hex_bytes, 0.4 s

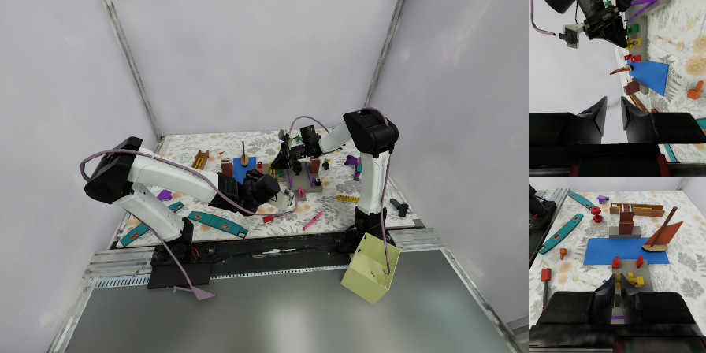R 35 617 726, -97 26 -5, -6 -1 100, 9. L -33 525 558, 25 34 90, -18 94 -31, 30. Camera 707, 0 69 73, 100 0 0

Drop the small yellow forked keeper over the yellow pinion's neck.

7E38077FD800800800FFF800800800800800800A49
